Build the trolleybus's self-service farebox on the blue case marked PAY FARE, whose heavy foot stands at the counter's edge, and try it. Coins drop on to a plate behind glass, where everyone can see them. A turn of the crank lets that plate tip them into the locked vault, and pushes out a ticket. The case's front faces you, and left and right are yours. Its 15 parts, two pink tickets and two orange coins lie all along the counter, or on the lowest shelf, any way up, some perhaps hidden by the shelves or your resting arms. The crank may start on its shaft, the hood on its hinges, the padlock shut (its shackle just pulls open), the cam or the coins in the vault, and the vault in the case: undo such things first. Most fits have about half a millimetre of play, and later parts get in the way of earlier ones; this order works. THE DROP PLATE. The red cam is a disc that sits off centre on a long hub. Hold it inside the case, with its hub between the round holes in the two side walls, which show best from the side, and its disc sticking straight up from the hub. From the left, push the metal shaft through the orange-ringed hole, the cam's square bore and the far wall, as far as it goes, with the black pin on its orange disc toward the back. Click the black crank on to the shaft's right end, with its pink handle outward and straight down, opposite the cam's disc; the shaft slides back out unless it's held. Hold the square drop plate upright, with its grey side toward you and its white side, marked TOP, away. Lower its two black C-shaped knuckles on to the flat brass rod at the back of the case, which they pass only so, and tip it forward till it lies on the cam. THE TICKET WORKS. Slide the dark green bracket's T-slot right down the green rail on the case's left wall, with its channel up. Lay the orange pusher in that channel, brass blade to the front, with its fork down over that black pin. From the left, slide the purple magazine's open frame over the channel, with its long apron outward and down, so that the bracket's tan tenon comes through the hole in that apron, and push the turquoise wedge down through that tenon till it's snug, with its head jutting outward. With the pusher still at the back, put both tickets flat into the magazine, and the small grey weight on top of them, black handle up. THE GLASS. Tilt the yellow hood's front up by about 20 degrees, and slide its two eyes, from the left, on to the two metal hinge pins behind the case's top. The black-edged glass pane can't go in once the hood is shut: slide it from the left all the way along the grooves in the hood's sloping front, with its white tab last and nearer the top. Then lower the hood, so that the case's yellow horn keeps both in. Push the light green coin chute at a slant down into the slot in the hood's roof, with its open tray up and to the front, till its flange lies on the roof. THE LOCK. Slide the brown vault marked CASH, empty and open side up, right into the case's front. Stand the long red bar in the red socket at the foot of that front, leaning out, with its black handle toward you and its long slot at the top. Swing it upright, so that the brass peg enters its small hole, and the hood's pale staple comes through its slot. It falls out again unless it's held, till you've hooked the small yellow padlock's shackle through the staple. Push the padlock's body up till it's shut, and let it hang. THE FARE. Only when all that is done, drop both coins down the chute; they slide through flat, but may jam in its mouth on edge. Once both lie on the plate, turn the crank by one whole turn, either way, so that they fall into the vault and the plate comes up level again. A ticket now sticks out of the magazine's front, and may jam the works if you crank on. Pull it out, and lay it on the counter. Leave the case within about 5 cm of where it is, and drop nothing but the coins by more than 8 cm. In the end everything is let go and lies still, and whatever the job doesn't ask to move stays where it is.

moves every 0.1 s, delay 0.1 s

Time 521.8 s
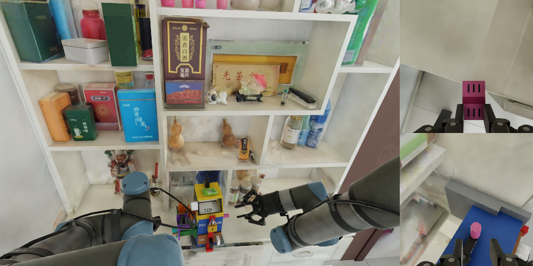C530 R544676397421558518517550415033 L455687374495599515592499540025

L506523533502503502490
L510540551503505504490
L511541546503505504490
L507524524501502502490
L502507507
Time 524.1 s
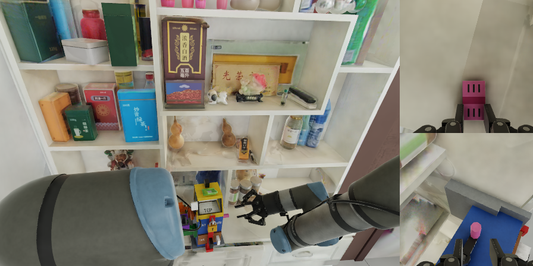C530 R544676397421558518517550415033 L458703390492598519594501535025

L500504499
L501504499
L501503498
L501502498
L500502499
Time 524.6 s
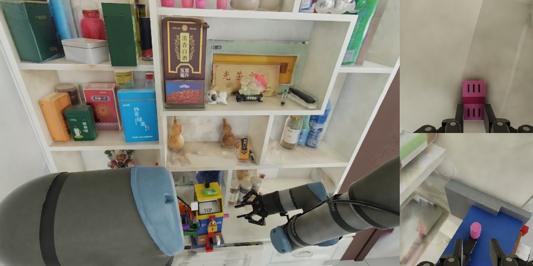C530 R544676397421558518517550415033 L458704390492598519594501535025

hold
hold
hold
L500500499500500500515
L500500499500500500515
L500500499500500500515
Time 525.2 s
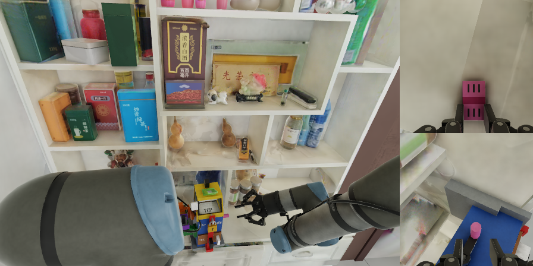C530 R544676397421558518517550415033 L458704390492598518594501535028

L500499501500500500508
hold
hold
hold
hold
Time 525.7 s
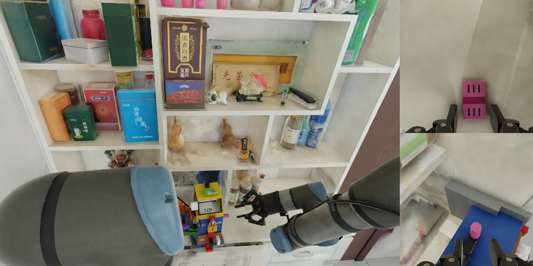C530 R544676397421558518517550415033 L458704390492598518594501535040

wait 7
L501490498
L503466495
L504445490
L504447490
L502472493
L501492498
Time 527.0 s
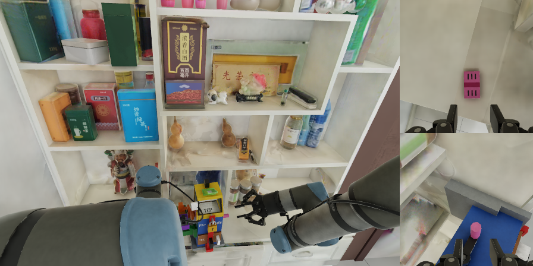C530 R544676397421558518517550415033 L460688387492598518594501535040

hold
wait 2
L490497491
L469489471
L454483452
L459486455
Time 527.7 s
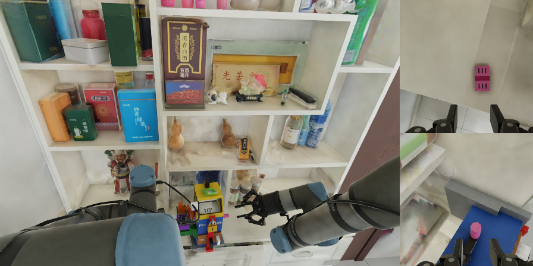C530 R544676397421558518517550415033 L454685380492598518594501535040

L480494475
L495500493
hold
hold
hold
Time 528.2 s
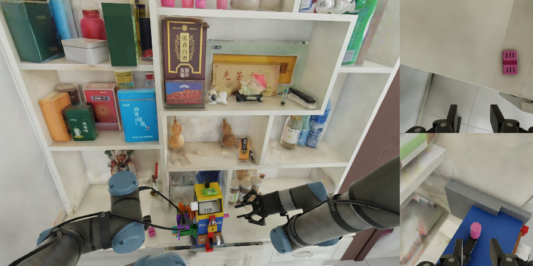C530 R544676397421558518517550415033 L446682371492598519594501535040

hold
hold
hold
hold
hold
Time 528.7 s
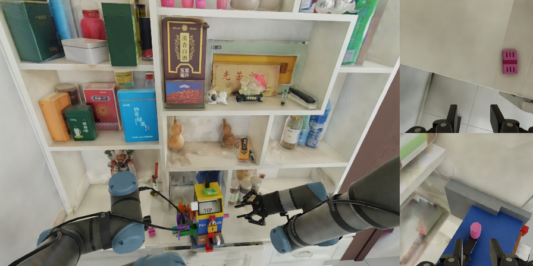C530 R544676397421558518517550415033 L446682371492598518594501535040

hold
hold
hold
hold
hold
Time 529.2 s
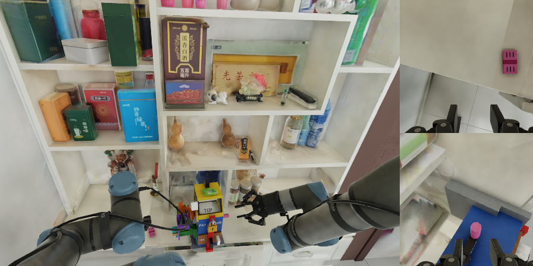C530 R544676397421558518517550415033 L446682371492598518594501535040

done
